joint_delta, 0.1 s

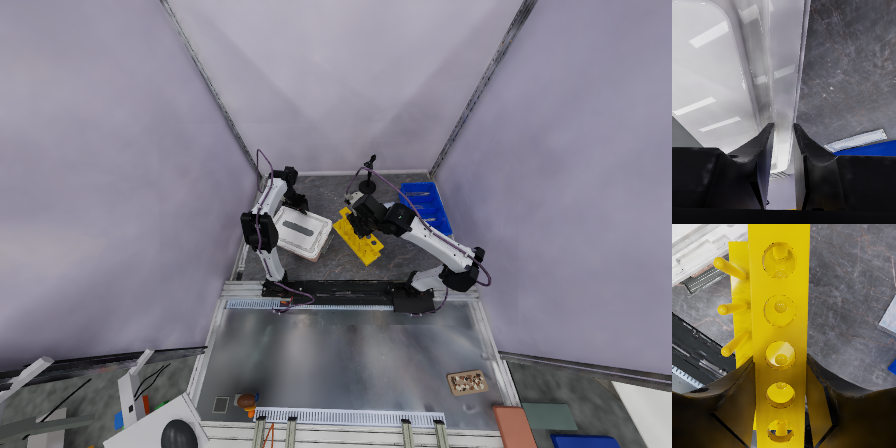R joints 57 80 92 -66 12 16, 192 -51 282, 49 38 -79, 61 -79 0, 39. L joints -8 110 102 -79 5 -74, 354 205 163, 4 -11 -99, 91 -40 8, 16. Camera -164 12 955, 49 4 -87, 1 -100 -4

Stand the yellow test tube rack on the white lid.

R500500500500500500461 L456486478490511365484
